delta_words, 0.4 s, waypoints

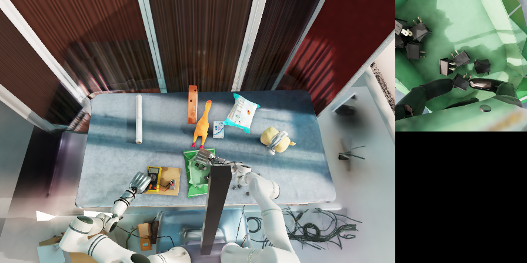R 18 1277 446, 0 100 -1, -89 1 45, 21, tips 4 97 111, -8 118 141, -16 79 91, -33 80 78, -49 78 65. L -276 1263 310, 28 96 -1, 34 -9 94, 0, tips -14 100 106, 5 105 142, 11 79 90, 26 80 78, 42 87 67. Camera 1303, -1 89 45, 100 1 0

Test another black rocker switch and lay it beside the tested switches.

R left 99 up 80 near 77 tipnear 2 cw 8 tipleft 16 close 21 L right 0t500500500i500499500
